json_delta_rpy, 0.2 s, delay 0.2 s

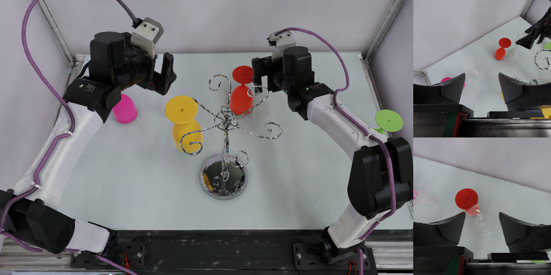R 474 -149 208, 86 27 -43, 29 -96 -1, 84. L 390 148 332, 80 -46 -39, -52 -85 -6, 84. Camera -178 5 941, 51 3 -86, 1 -100 -3

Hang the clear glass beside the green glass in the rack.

{"right": {"position": {"x": -0.5, "y": 0.0, "z": -0.8}, "grip": 1.00}, "left": {"position": {"x": 13.9, "y": 5.5, "z": -21.1}, "rotation": {"roll": 0.0, "pitch": 0.6, "yaw": 3.3}}}
